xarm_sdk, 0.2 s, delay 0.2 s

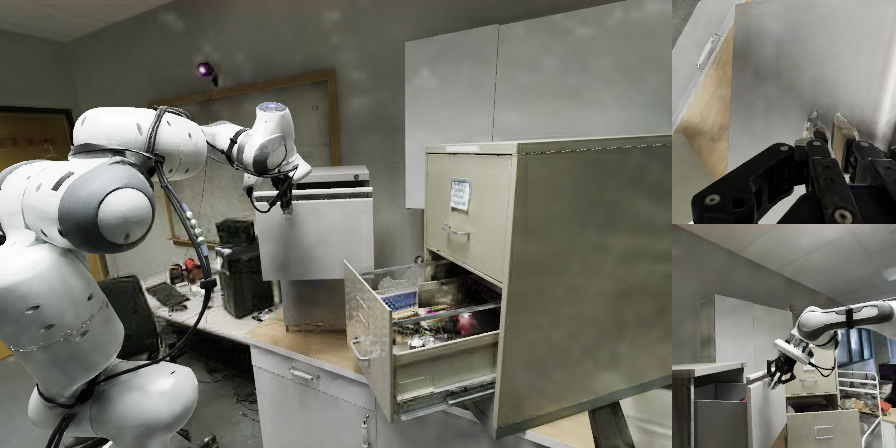R 576 113 597, 45 34 -83, 67 49 56, 14. Camera -173 -562 784, 81 54 -23, 55 -84 -5
arm.set_servo_cartesian([576.0, 113.2, 596.6, 145.7, -0.1, 126.4])
arm.set_gripper_position(132)

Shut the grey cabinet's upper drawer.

arm.set_servo_cartesian([611.8, 135.3, 592.5, 143.2, 0.0, 125.9])
arm.set_gripper_position(131)
